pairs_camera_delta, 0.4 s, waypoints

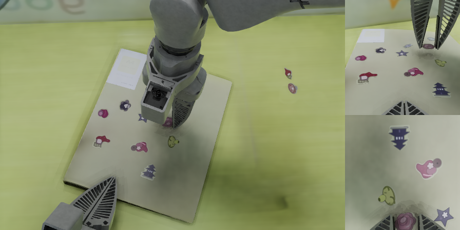R -9 7 891, -7 48 88, -93 -35 12, 25. L -111 127 843, 32 -52 80, 94 30 -18, 0. Camera 817, 0 -51 -86

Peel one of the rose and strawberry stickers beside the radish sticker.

R: position x=-1 y=-3 z=-2 rotation rx=+0.2 ry=+0.1 rz=+0.3 grip=-4 | L: position x=+0 y=+0 z=+0 rotation rx=+0.0 ry=+0.0 rz=+0.0
